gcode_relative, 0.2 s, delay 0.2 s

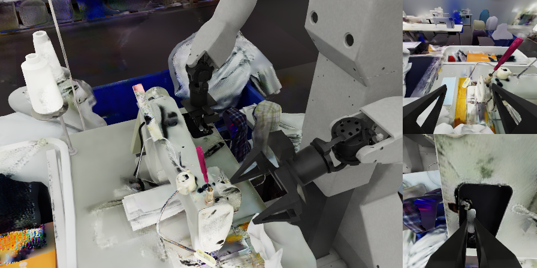R 322 -309 -4, -2 0 -100, 100 8 -2, 13. L 439 233 270, 93 -3 -37, -3 -100 3, 89. Camera 666 594 781, -27 -71 -65, -93 37 0

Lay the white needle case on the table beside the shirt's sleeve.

T1 G91 G1 X-0.9 Y-1.0 Z9.8 A-0.1 B0.0 C-0.1 S9.0
